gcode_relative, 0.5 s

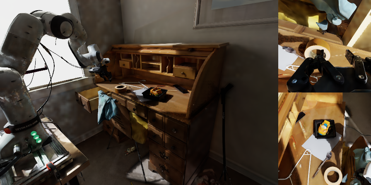R 676 234 481, 31 3 -95, -19 98 -3, 56. Camera -43 -804 847, 69 62 -38, 65 -76 -6

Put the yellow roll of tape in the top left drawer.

G91 G1 X59.3 Y-87.2 Z-10.3 A-0.2 B1.3 C0.6 S55.7
